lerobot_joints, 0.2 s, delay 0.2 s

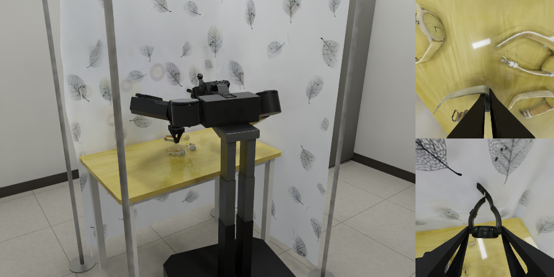R joints -64 16 55 -94 -28 -50 72, 718 -75 278, 88 8 -48, 8 -100 -1, 57. L joints 83 -20 -106 65 78 -33 -65, 632 89 35, 2 -3 -100, -99 -15 -1, 7. Torso joints 120. Base. Camera -1331 666 794, 87 -34 -34, -37 -93 0
{"right_j1.pos": -64.2, "right_j2.pos": 16.0, "right_j3.pos": 54.9, "right_j4.pos": -94.0, "right_j5.pos": -27.8, "right_j6.pos": -50.4, "right_j7.pos": 72.5, "right_grip.pos": 57, "left_j1.pos": 83.1, "left_j2.pos": -19.8, "left_j3.pos": -105.8, "left_j4.pos": 65.1, "left_j5.pos": 77.7, "left_j6.pos": -33.1, "left_j7.pos": -64.7, "left_grip.pos": 7, "t1.pos": 120.0, "forward.pos": 0.0, "left.pos": 0.0, "turn_left.pos": 0.0}

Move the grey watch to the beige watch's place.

{"right_j1.pos": -64.2, "right_j2.pos": 16.0, "right_j3.pos": 54.9, "right_j4.pos": -94.0, "right_j5.pos": -27.8, "right_j6.pos": -50.4, "right_j7.pos": 72.5, "right_grip.pos": 37, "left_j1.pos": 82.8, "left_j2.pos": -19.7, "left_j3.pos": -105.9, "left_j4.pos": 64.8, "left_j5.pos": 77.6, "left_j6.pos": -33.0, "left_j7.pos": -64.6, "left_grip.pos": 36, "t1.pos": 120.0, "forward.pos": 0.0, "left.pos": 0.0, "turn_left.pos": 0.0}
